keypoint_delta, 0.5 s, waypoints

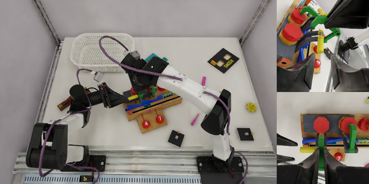R -9 755 464, -19 85 50, 94 0 35, 10. L -72 785 429, 94 0 33, 23 -71 -66, 31. Camera 958, -1 86 50, 100 1 0

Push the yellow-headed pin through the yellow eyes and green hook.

R499497501507499504489499497 L500507497500497503496503509
